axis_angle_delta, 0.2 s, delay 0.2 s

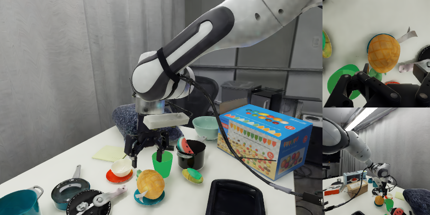R 699 17 108, -3 20 -98, 39 91 17, 88. Camera 369 444 479, 51 -80 -32, -85 -53 -2

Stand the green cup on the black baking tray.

position: 0.1 -7.0 1.8; rotation: -0.17 -0.12 0.98 34.5
